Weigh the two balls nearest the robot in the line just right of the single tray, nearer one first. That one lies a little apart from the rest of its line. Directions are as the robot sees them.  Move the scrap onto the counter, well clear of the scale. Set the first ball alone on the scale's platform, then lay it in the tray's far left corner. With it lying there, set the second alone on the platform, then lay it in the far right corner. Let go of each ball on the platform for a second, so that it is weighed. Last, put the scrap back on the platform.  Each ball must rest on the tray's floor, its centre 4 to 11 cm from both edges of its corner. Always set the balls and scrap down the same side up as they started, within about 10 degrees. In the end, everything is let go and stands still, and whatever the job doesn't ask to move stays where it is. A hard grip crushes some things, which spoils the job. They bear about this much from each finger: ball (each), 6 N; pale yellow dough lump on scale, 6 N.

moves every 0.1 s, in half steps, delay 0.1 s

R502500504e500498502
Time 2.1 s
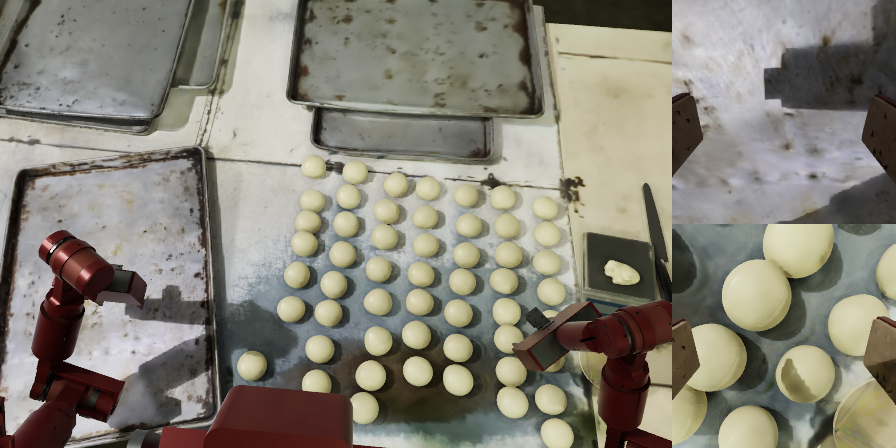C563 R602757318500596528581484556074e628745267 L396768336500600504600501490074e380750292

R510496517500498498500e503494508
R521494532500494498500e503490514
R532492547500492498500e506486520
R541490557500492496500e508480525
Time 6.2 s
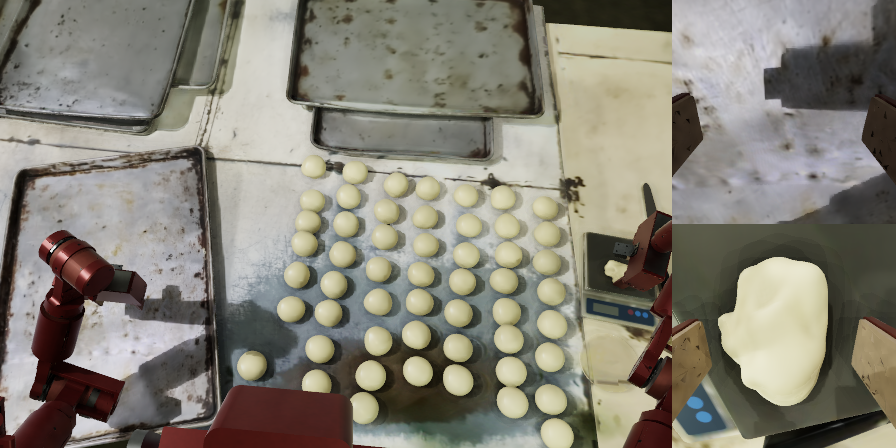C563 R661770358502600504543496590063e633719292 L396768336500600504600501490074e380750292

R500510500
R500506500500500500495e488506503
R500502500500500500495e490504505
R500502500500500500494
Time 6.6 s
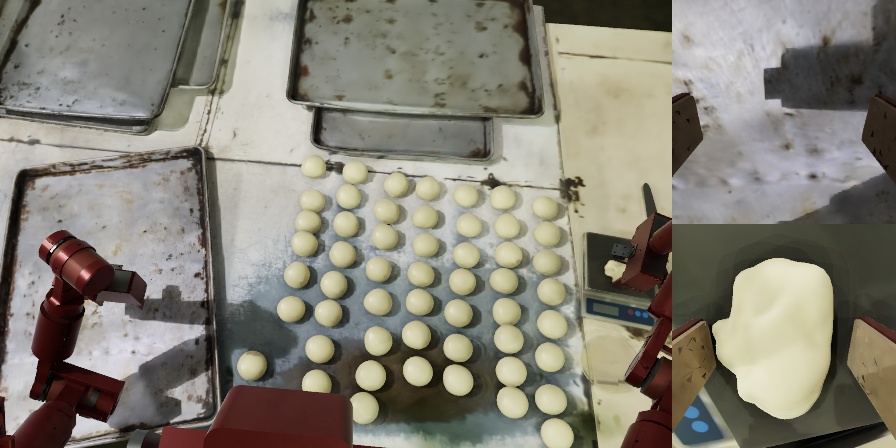C563 R661771358501600504543496590057e632719293 L396768336500600504600501490074e380750292

R500500500500500500494
R500500500500500500494
R500500500500500500494
R500500500500500500494
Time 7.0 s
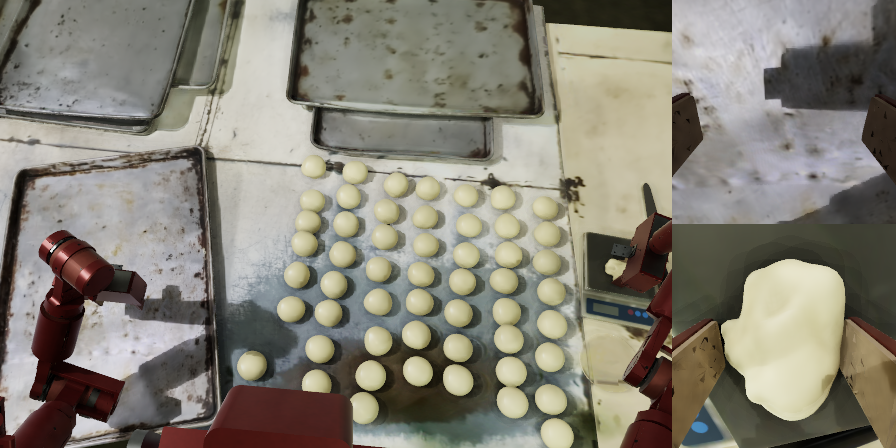C563 R661771358501600504543496590049e632719293 L396768336500600504600501490074e380750292

R500500500500500500494
R500500500500500500494
R500500500500500500494
R500500500500500500494
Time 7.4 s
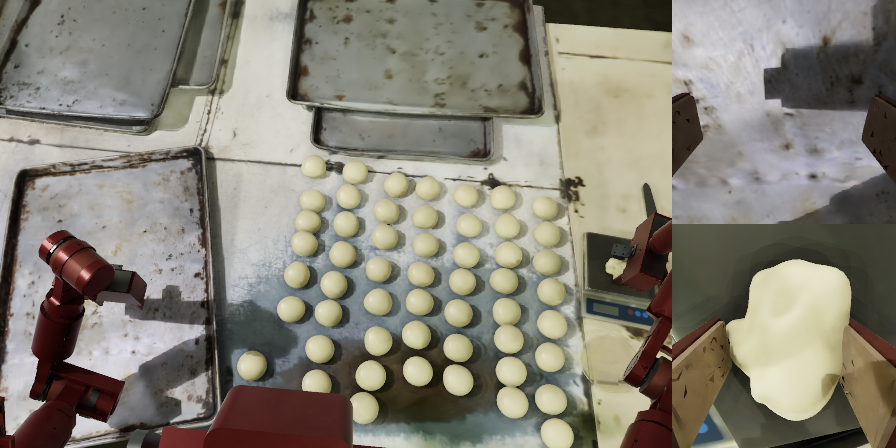C563 R661771358501600504543496590044e632719293 L396768336500600504600501490074e380750292

R498500500500500500494
R500500500500500500495
R500500500500500500507
R500482500
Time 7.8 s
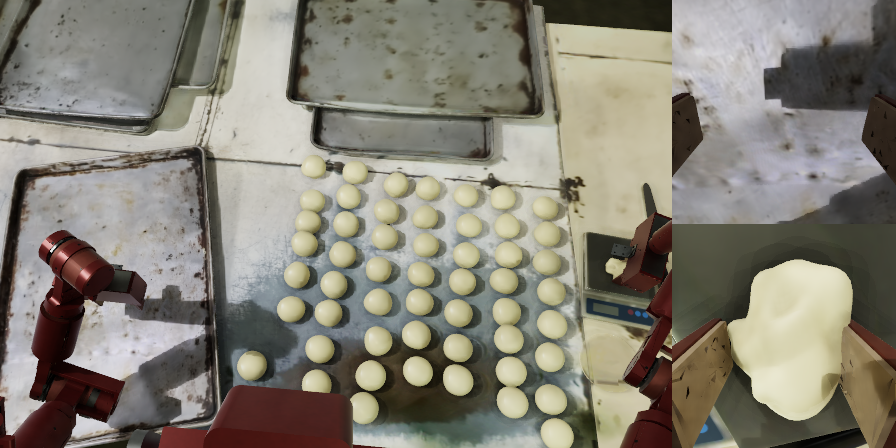C563 R661771357501600504543496590043e632719293 L396768336500600504600501490074e380750292

R500466500
R498462500
R500460500
R500476500
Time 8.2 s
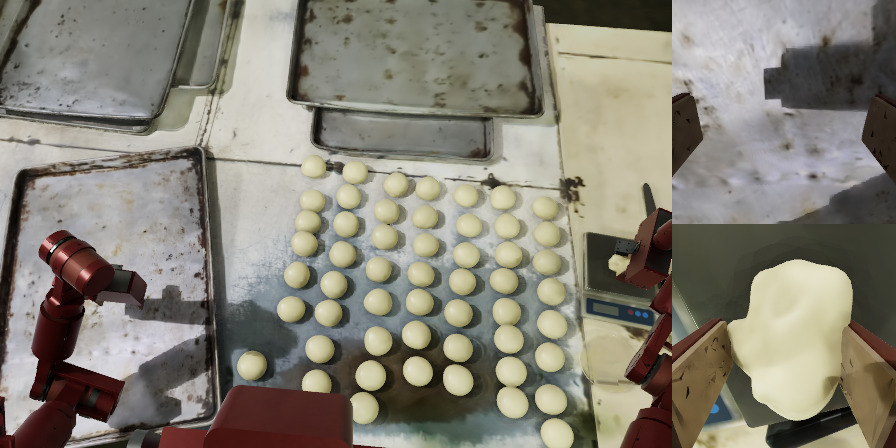C563 R661764357501600504543496590043e632717294 L396768336500600504600501490074e380750292

R500494500
hold
hold
R494498503e498500500
R477492512502498500500e492506503
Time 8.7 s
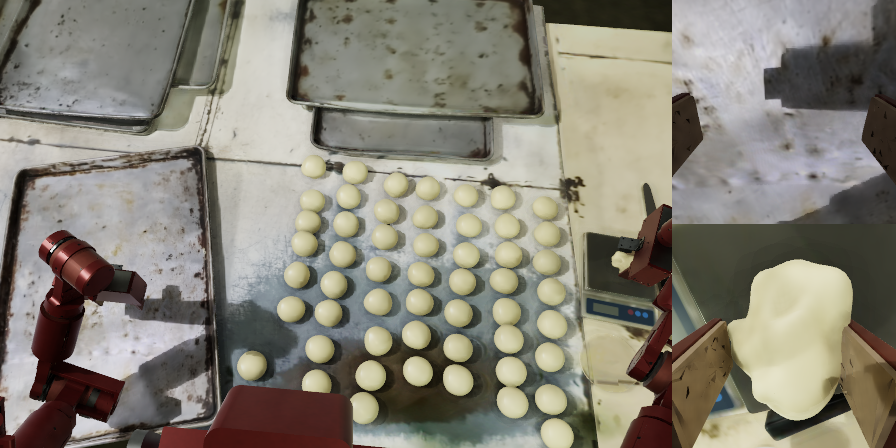C563 R661763358501600504543496590043e631717295 L396768336500600504600501490074e380750292

R454486522506496499500e484512503
R426482529508494499500e478520504
R398480531510490499500e472524504
R372480529510486499500e466528505
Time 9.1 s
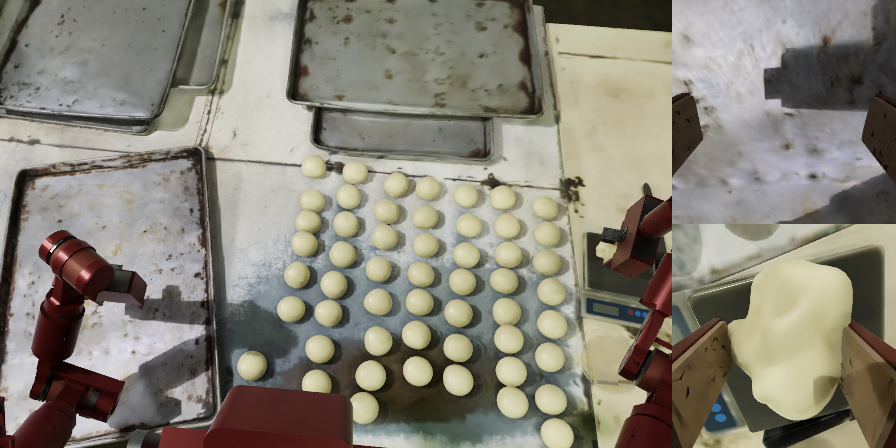C563 R645758364502599511539490591043e627720296 L396768336500600504600501490074e380750292

R347480517510482501500e462530505
R323482501508476503500e456534504
R307490477506470503500e454534502
R295496450504466504500e452536498
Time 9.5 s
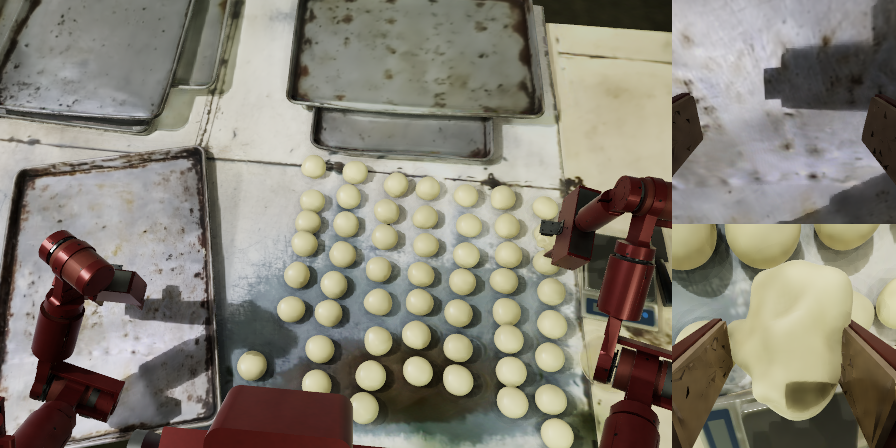C563 R608754364498598517523484596043e618726296 L396768336500600504600501490074e380750292

R296504419500462502500e449536496
R306510390496458502500e447534495
R324516365494456501500e449534492
R348518347494454499500e451532490
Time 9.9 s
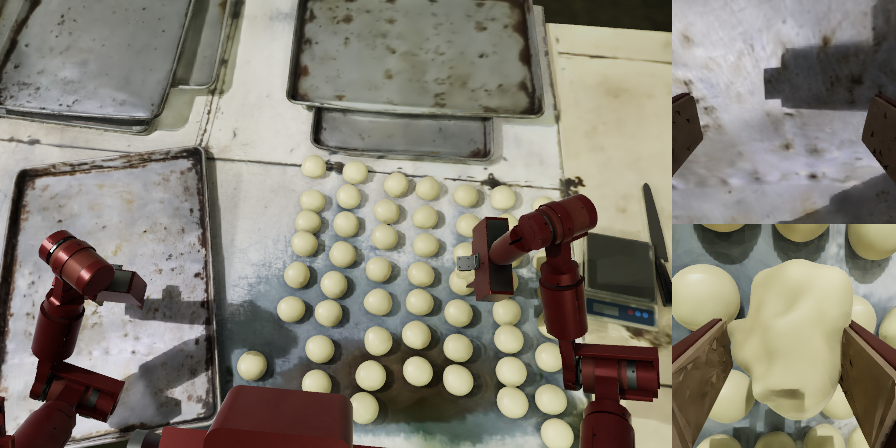C563 R566756341492599514494485599043e608734295 L396768336500600504600501490074e380750292

R377520338494454497500e453530488
R410522337494458495500e455526488
R438522347493460493500e459524488
R462518363495462490500e461520487
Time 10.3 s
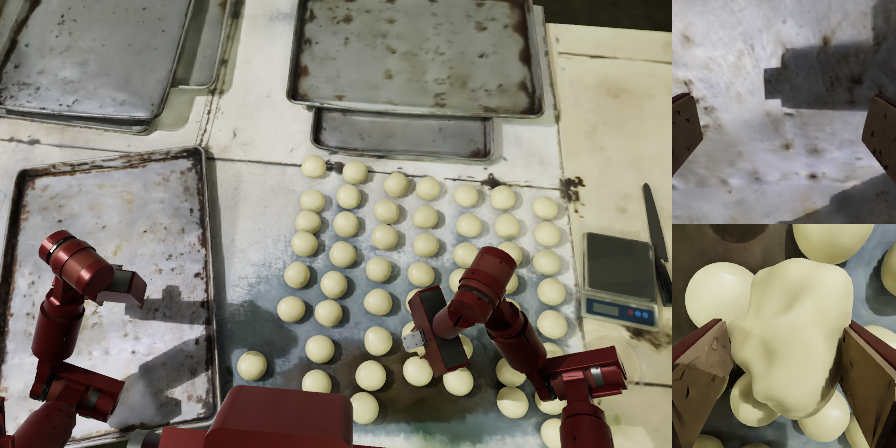C563 R545760306493600506463491592043e598739293 L396768336500600504600501490074e380750292

R482516383497466492500e467516489
R494512408499474494500e477514490
R498508436499482494500e481508494
R501506464500488496500e490504497
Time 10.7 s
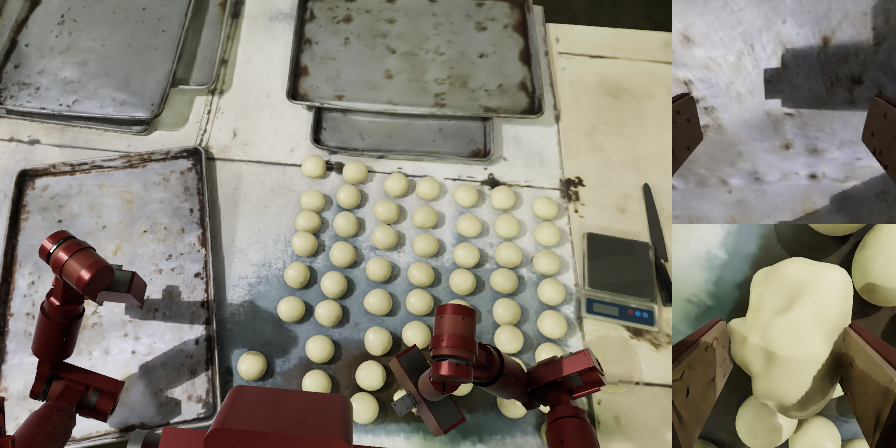C563 R542763286497600504445495583043e593742291 L396768336500600504600501490074e380750292

R501502488e498502498
hold
hold
hold
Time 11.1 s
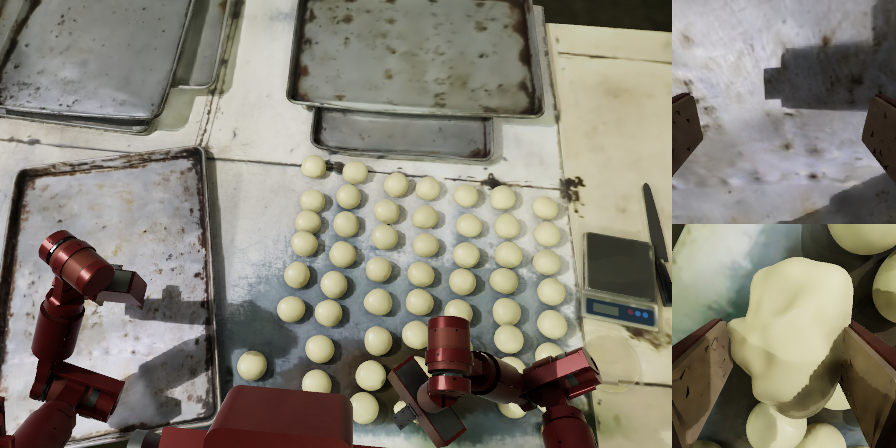C563 R542764284498600504443495582043e592743290 L396768336500600504600501490074e380750292

hold
R500512500
R500524500
R500528500
R500528500e530498497
R500524500e528496500
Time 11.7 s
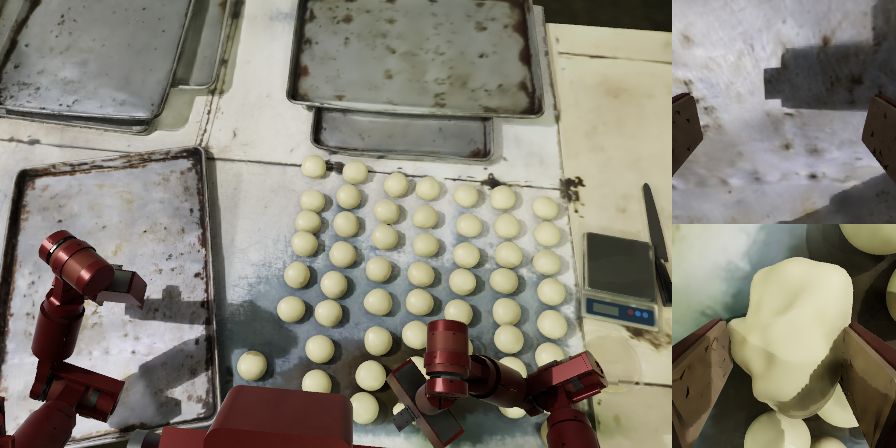C563 R542770283498600503443496582043e596744288 L396768336500600504600501490074e380750292

R502524500
R500528500
R500528500
R500528500
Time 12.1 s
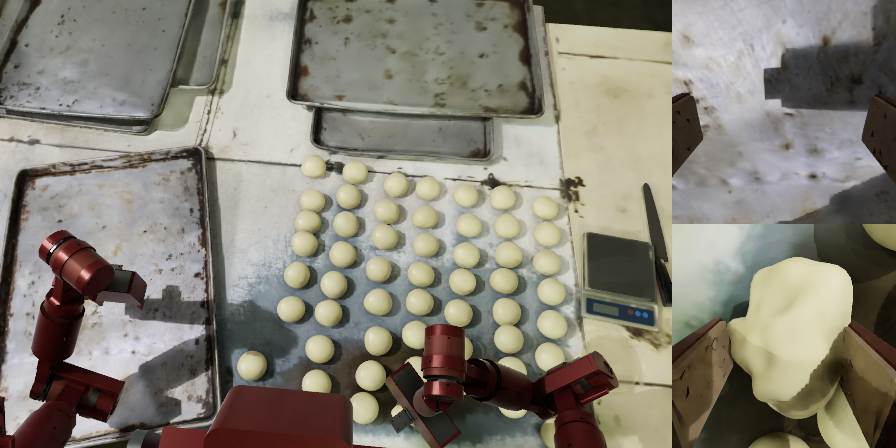C563 R542776284498600504443496582043e601745287 L396768336500600504600501490074e380750292

R500526500
R502518500
R500512500
R500506500500500500531
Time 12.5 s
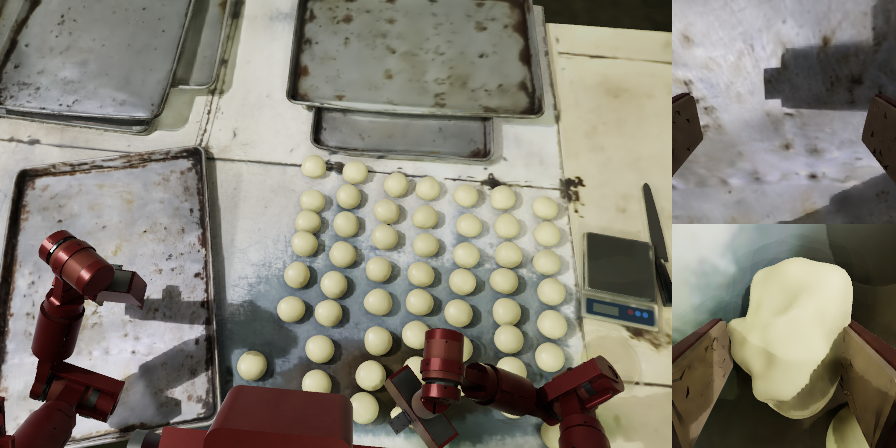C563 R542779284498600504443496582055e603746285 L396768336500600504600501490074e380750292

R500502500500500500531
R500500500500500500507
hold
hold
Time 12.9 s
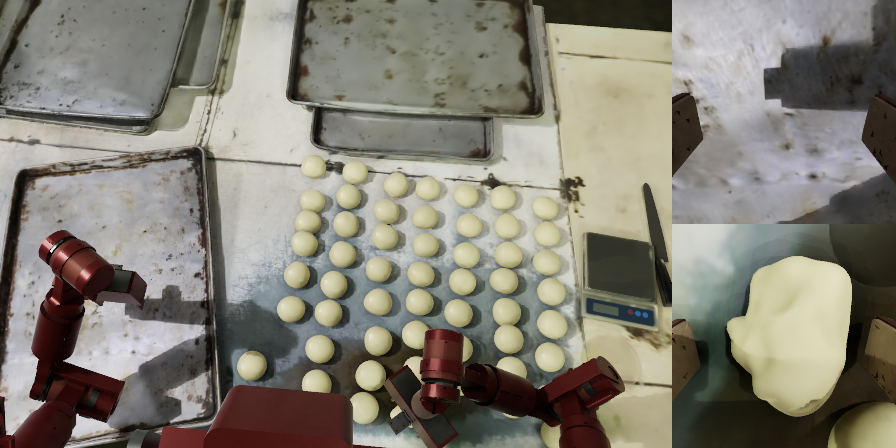C563 R543779284498600504443496582074e602745286 L396768336500600504600501490074e380750292

hold
R500482500
R500464500
R498432500
R498404500
R498442500
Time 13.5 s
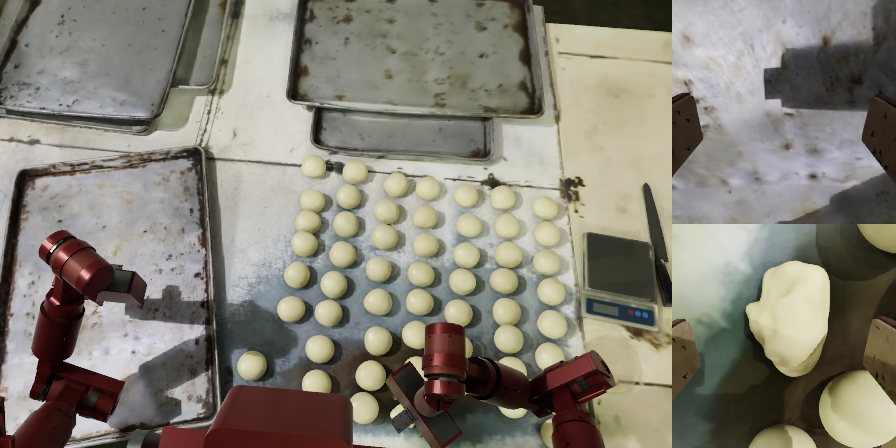C563 R542765284498600504443496582074e596743290 L396768336500600504600501490074e380750292

R498488502
hold
hold
R488500501498502504500e498500500
R454498506493506511500e486500501
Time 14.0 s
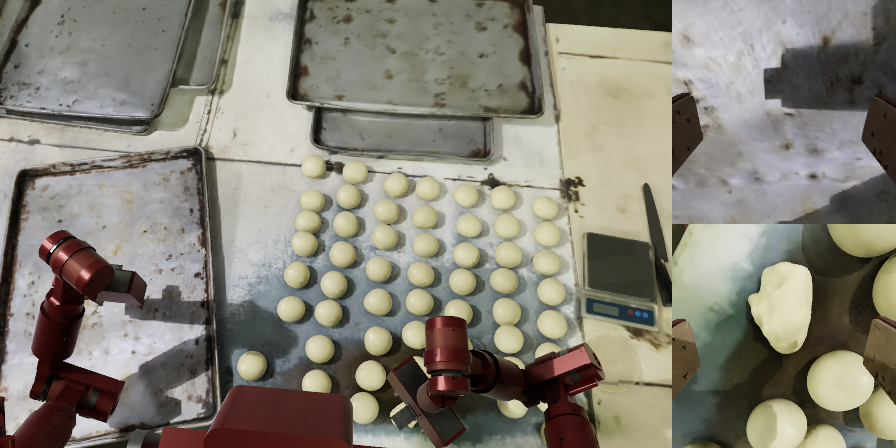C563 R541764284497600504443495582074e591741292 L396768336500600504600501490074e380750292

R411496514490512519500e468498503
R375494521486518527500e456498504
R350492527483522532500e448496505
R337492536483526534500e442494503
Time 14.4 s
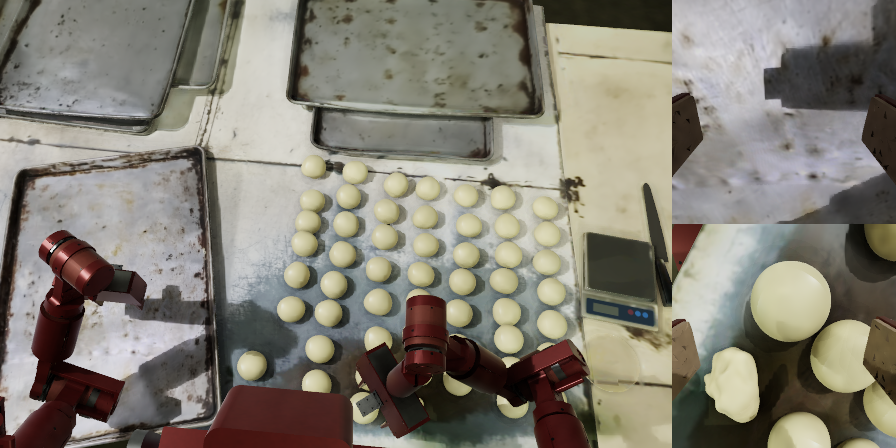C563 R516763288478597494455496589074e583741292 L396768336500600504600501490074e380750292

R333492545483528534500e438492501
R338492548485530529500e436490500
R350496551488530525500e438490497
R370500549492526523500e445490495
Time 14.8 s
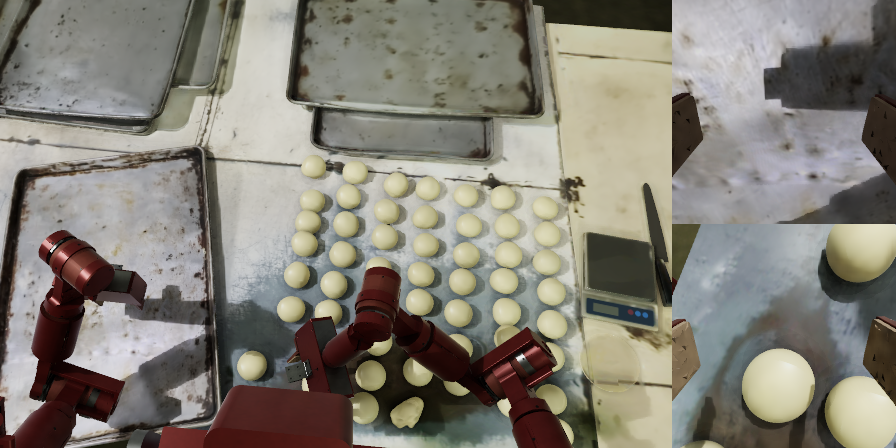C563 R477762300452587491480499598074e570739292 L396768336500600504600501490074e380750292

R395504543494522519500e455492494
R425504535495516512500e465492495
R458504520497510506500e480496498
R485502507e492498499
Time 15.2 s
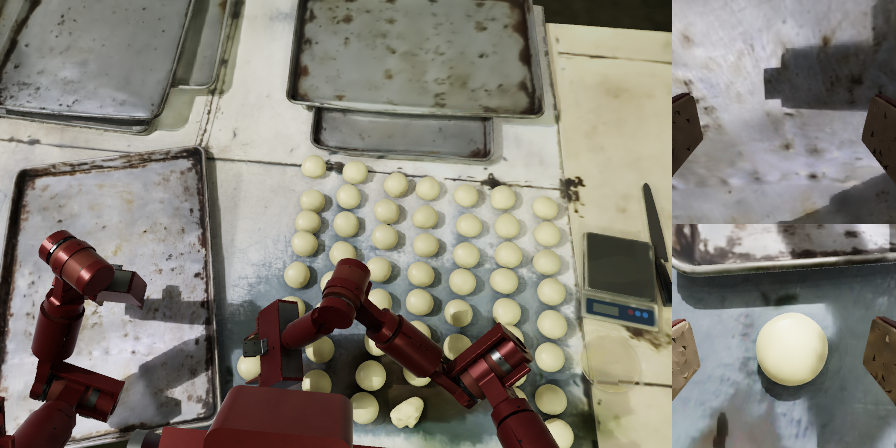C563 R464762306444583494491501600074e563738291 L396768336500600504600501490074e380750292

hold
hold
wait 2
R498512502e504506496
R499538506e507514489
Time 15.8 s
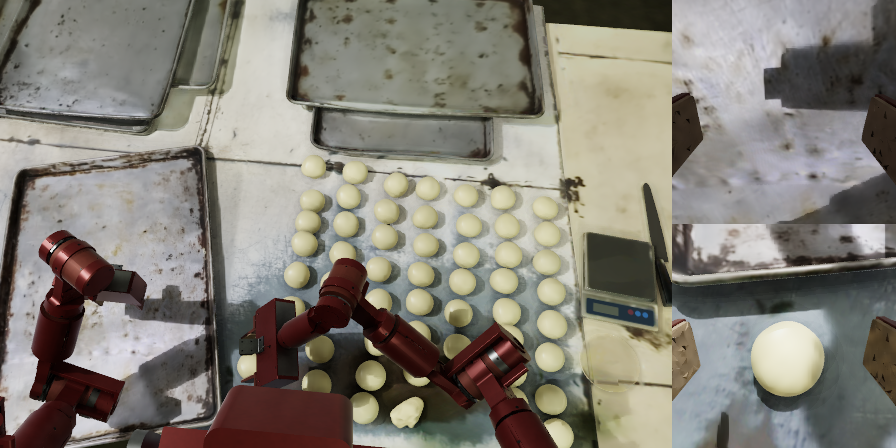C563 R463764307444583495491501600074e563738290 L396768336500600504600501490074e380750292

R499544506e509516487
R500522502e503508494
hold
hold
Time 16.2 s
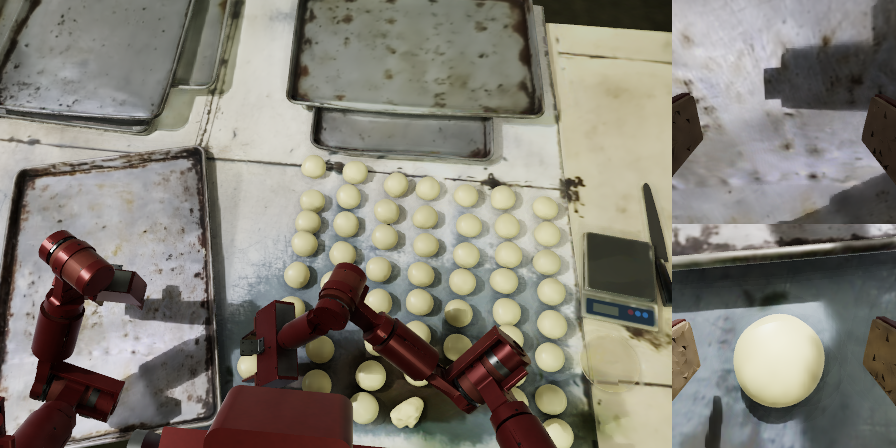C563 R463769308444583495491501600074e564740289 L396768336500600504600501490074e380750292

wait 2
R500512500500500500495
R500524500500500500495
R502528498
R502528498
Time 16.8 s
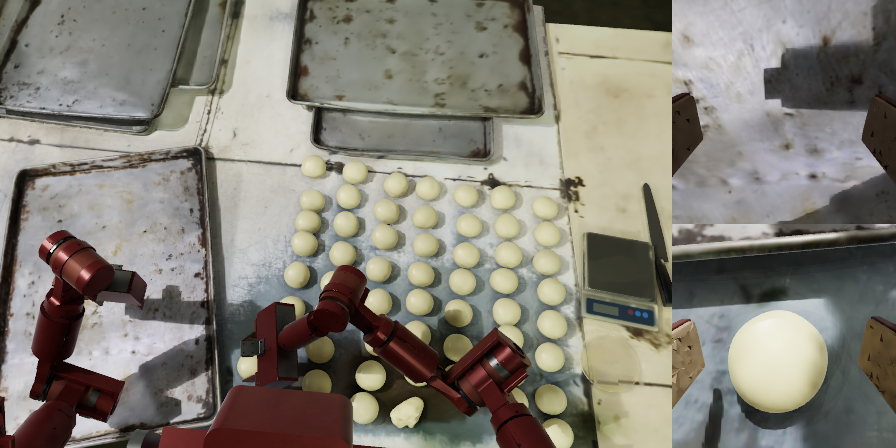C563 R463772308444583495491501600069e564741288 L396768336500600504600501490074e380750292

R500526498
R500526498
R500518498
R500512500
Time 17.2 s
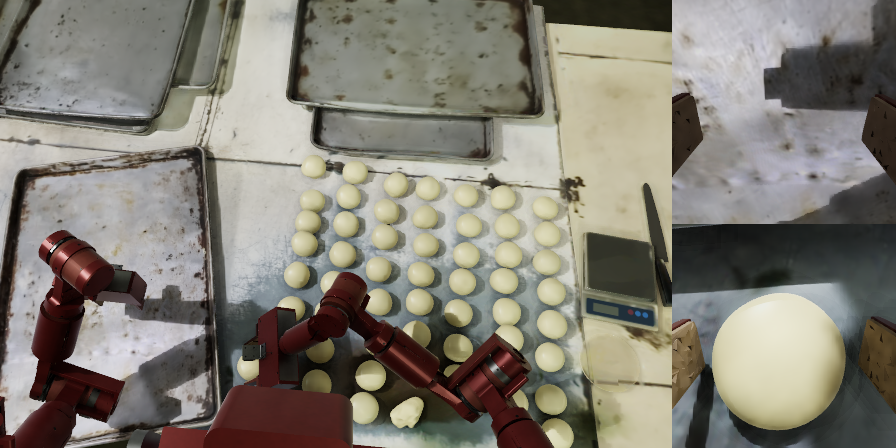C563 R463777307444583495491501600069e565743286 L396768336500600504600501490074e380750292

R500510500
R500506500500500500495
R500502500500500500495
R500500500500500500494
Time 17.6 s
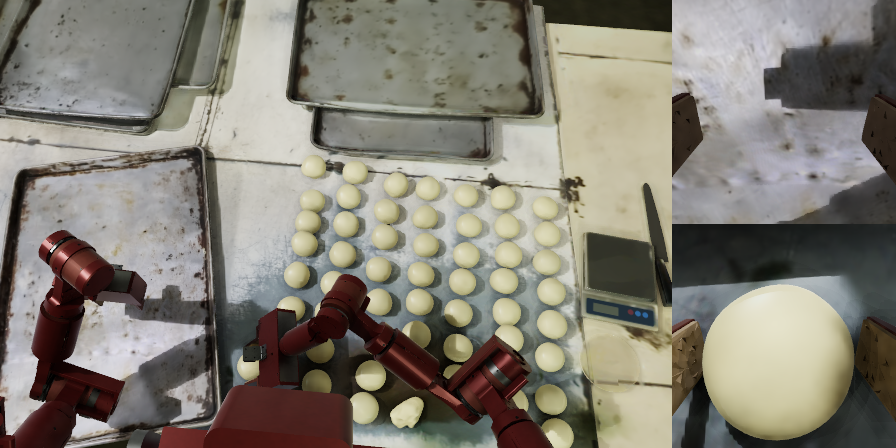C563 R463779307444583495491501600064e565743286 L396768336500600504600501490074e380750292

R500500500500500500494
R500500500500500500494
R500500500500500500494
R500500500500500500494
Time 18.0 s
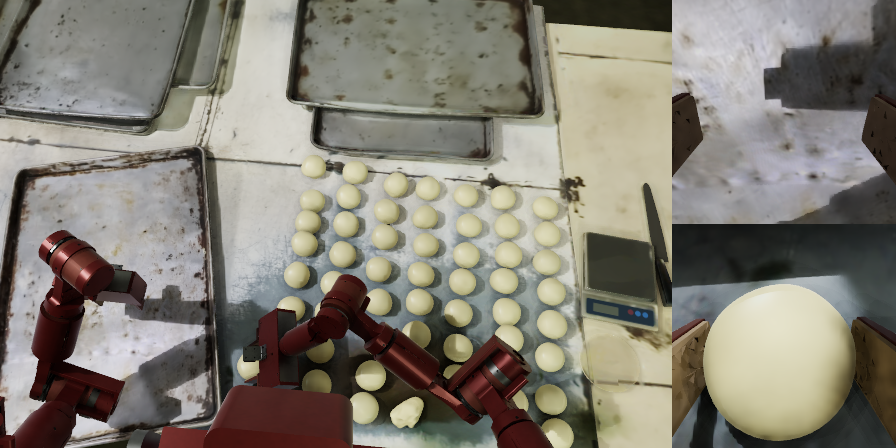C563 R463779307444583495491501600056e565743286 L396768336500600504600501490074e380750292

R500500500500500500494
R500500500500500500494
R500500500500500500495
R500500500500500500495
